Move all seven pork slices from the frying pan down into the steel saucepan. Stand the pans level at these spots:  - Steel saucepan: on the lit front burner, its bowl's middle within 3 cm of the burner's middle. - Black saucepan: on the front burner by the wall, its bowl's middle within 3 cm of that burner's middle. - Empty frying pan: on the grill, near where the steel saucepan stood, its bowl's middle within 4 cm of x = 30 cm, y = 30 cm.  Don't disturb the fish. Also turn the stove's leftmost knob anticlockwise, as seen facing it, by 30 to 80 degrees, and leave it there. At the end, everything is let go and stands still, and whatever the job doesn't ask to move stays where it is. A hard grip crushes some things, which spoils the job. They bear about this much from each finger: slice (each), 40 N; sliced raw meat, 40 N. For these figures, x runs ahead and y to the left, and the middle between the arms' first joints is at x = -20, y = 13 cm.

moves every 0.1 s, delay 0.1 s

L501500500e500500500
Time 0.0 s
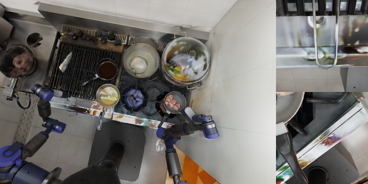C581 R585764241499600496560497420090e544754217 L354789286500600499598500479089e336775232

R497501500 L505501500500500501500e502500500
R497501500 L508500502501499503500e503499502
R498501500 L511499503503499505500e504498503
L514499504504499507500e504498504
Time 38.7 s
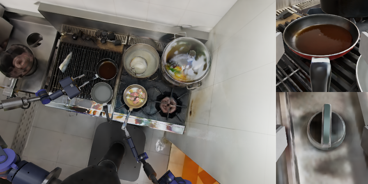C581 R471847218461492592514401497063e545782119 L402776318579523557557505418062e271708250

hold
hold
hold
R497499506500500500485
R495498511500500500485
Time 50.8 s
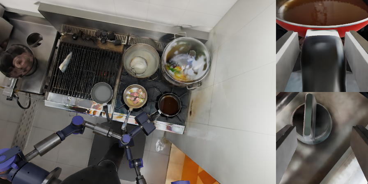C581 R468837221475537589434426512045e528761087 L540789251573542554559501419037e399752236

hold
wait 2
L500506500
L500512500
L500514500
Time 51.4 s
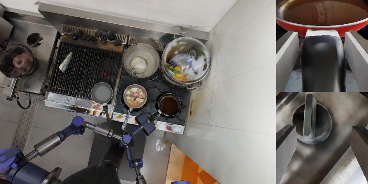C581 R468837221475537589434426512045e528761087 L540790251573542554559501420037e399752234

L500512499
L500507499500499500526e503497501
L500503500500499500526e503495502
L500501501500500501519
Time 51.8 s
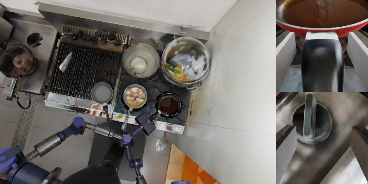C581 R468837221475537589434426512045e528761087 L541793251573541555560501420042e400752234

hold
hold
hold
L495485497501500498500
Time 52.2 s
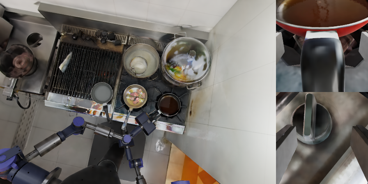C581 R468837221475537589434426512045e528761087 L541794251573541555560501420062e400752234

L491470495502500497500
L489465495502500497500
L489464496502500497500
L489464495502500497500
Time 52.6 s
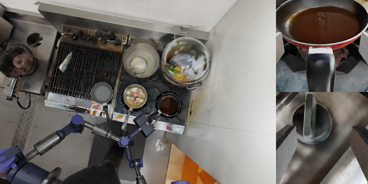C581 R468837221475537589434426512045e528761087 L538782248574537556560500420062e398751237

L489465495503500497500
L493480497e499492510
L498495500e501493507
hold
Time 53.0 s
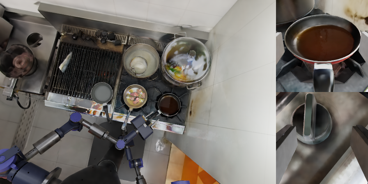C581 R468837221475537589434426512045e528761087 L534770247576533557560501420062e396750241

hold
hold
hold
hold
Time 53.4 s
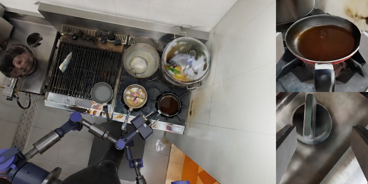C581 R468837221475537589434426512045e528761087 L534770247576533557560501420062e396749242

hold
hold
hold
hold
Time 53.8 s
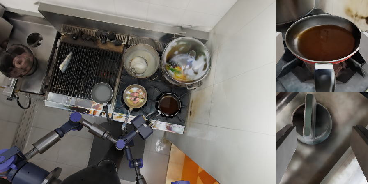C581 R468837221475537589434426512045e528761087 L534770247576533557560501420062e396749242

hold
hold
hold
hold
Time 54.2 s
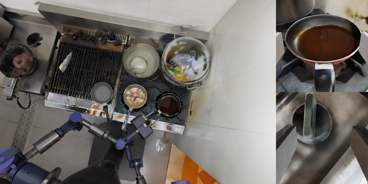C581 R468837221475537589434426512045e528761087 L534770247576533557560501420062e396749242

done
